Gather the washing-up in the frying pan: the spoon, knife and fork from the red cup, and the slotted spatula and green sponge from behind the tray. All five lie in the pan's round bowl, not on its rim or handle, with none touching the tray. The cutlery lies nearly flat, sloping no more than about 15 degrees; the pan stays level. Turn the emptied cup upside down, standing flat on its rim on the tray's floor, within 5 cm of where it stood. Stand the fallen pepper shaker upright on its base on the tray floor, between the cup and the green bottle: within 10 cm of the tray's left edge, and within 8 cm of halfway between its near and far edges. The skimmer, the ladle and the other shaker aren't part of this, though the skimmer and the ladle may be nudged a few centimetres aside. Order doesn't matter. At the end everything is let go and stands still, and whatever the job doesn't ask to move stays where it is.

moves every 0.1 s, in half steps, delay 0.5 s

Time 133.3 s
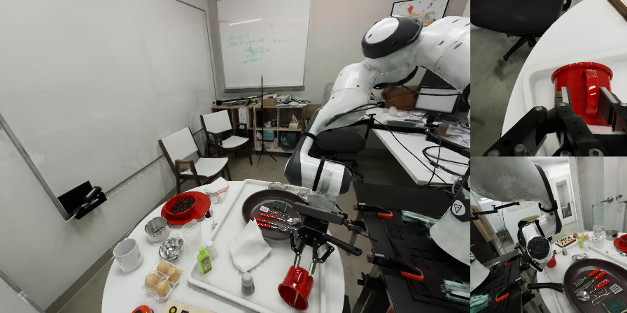C526 R538643336456562435418503557035e612505404

R475500496494502508500
R483502496494502505500
R490502498
hold
hold
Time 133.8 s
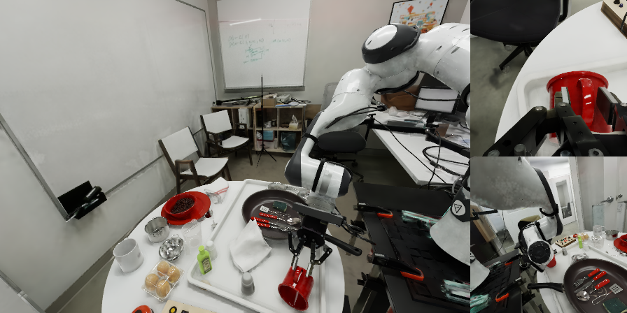C526 R535642335454559433418501557035e615509406

R506500503
R507500502
R507500502
R507500502
R507500499
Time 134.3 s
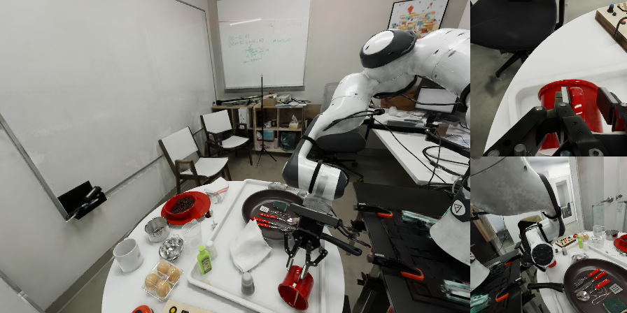C526 R532642335452556432419500558035e615512407

R504500499
R504498499
R504498499
R504498499
hold
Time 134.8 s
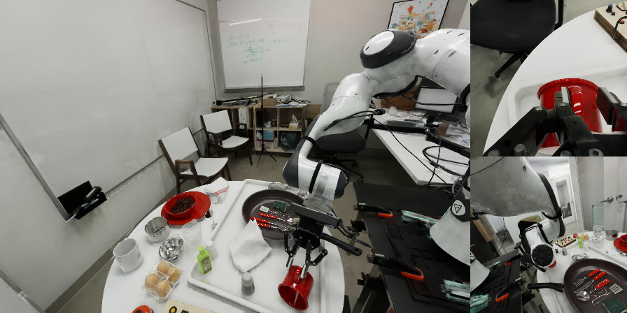C526 R532642335452556432419501559035e615512407

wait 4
R501498501501500499465
R501496501501500499465
R501496501501500499469
R499496501500500500478
R497498500500500500487
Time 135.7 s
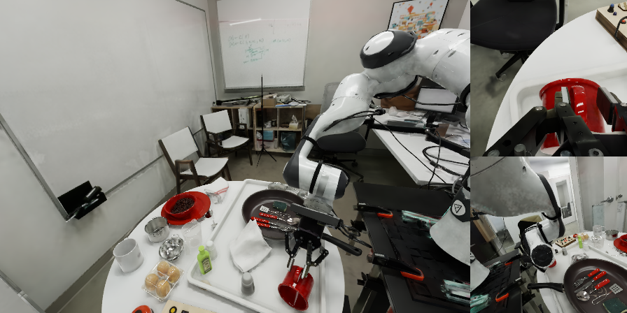C526 R533642335452556432419501558034e615512407

R497498500500500500488
R497498497500500500488
hold
hold
hold
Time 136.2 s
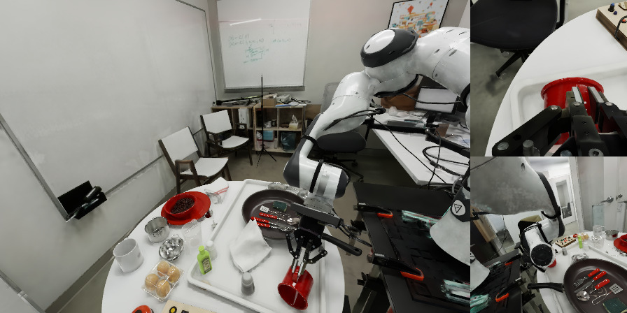C526 R533642335452556432418500558013e615511406

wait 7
R499488501500500497490
R497476500502500496490
R489472497508498473490
R482472495515498454490
R475480490524492435490
R471486486533488427490
R469494487543482426490
R465492488546482429490
R468496491550482433490
